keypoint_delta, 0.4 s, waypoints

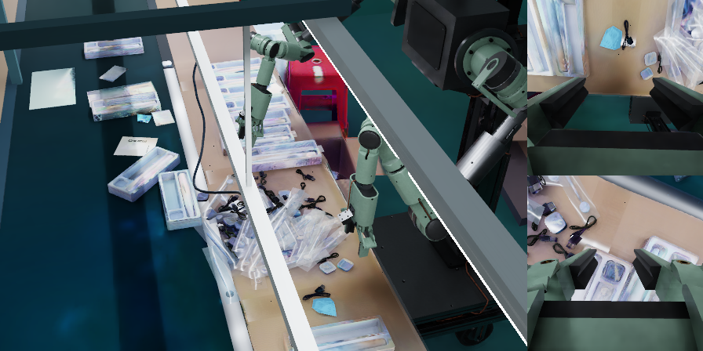R -62 1273 1876, -27 94 -19, -58 0 81, 48. L 237 1164 1239, -2 100 1, -28 -1 96, 75. Base. Head -15 54. Camera 1363, 0 61 80, 100 0 0

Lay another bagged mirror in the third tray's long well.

R427505375542495485497495448 L500500500500500500500500500 B500500500 E500499
